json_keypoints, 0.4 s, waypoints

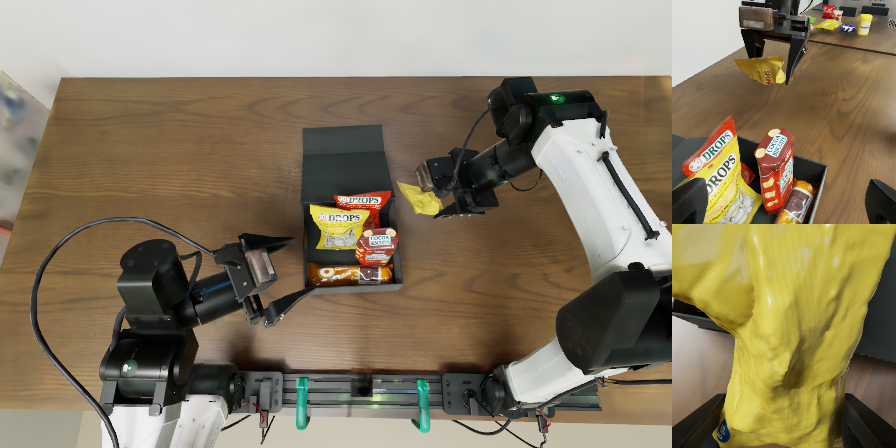R 324 -125 197, -9 53 -84, 97 23 4, 54. L 186 102 280, 42 -87 -26, -90 -43 -1, 73. Camera 68 38 792, 33 2 -94, 1 -100 -2
{"right": {"points": [335.3, -188.7, 297.9, 288.1, -133.3, 195.4, 360.5, -116.0, 198.6]}, "left": {"points": [135.9, 206.6, 310.9, 144.0, 82.0, 279.6, 228.1, 122.0, 280.8]}}

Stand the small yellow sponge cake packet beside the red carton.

{"right": {"points": [274.9, -104.4, 291.6, 214.5, -21.3, 220.1, 281.9, 0.6, 223.9]}, "left": {"points": [135.4, 206.2, 311.3, 143.7, 81.5, 280.1, 228.1, 121.9, 281.5]}}
